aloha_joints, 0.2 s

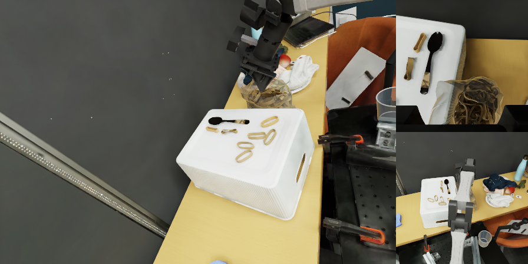R joints -18 123 126 -57 -19 -24, 502 -124 229, 63 14 -77, 21 -98 -1, 35. Camera 218 352 582, 69 -43 -58, -72 -51 -48
[-0.317, 2.152, 2.194, -0.989, -0.333, -0.413, 0.47]

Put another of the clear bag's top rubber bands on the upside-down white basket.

[-0.333, 2.184, 2.208, -0.937, -0.386, -0.436, 0.47]
